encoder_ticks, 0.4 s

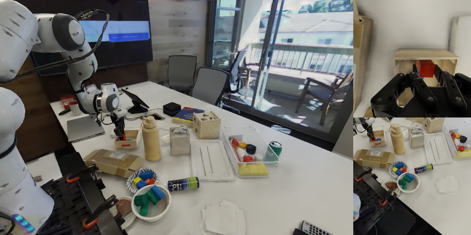R joints 43 53 -2 -106 -3 162 84, 462 412 60, 5 2 -100, 64 77 5, 41. Camera 134 -514 655, 58 68 -46, 75 -66 -2
2541,2653,2028,841,2012,3888,3006,41

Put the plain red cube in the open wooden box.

2539,2580,2030,799,2013,3858,3002,41
